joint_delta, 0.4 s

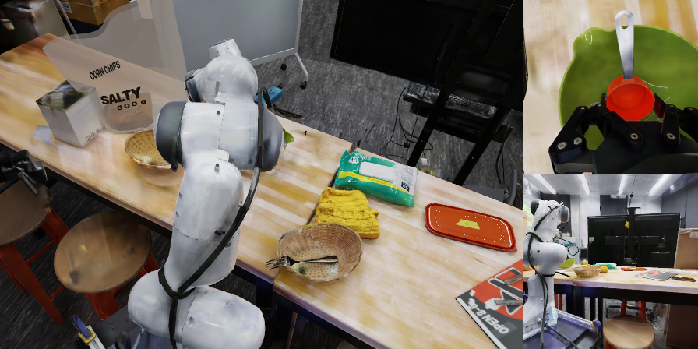R joints 27 26 19 -94 -28 105 -41, 507 365 41, 10 -37 -92, -99 -14 -6, 72. Camera -107 -268 828, 49 49 -72, 72 -69 2

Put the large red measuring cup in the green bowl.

R500501500501500500503514
